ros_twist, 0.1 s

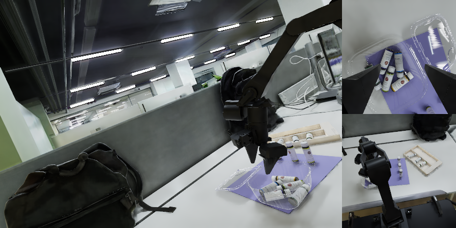R 373 107 104, 21 19 -96, 88 -47 10, 81. Camera -24 583 398, 86 -51 -6, -49 -78 -38

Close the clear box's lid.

twist: {linear: {x: 0.004, y: -0.005, z: 0.033}, angular: {x: 0.08, y: 0.11, z: -0.44}}
gripper: {position: 0.086}
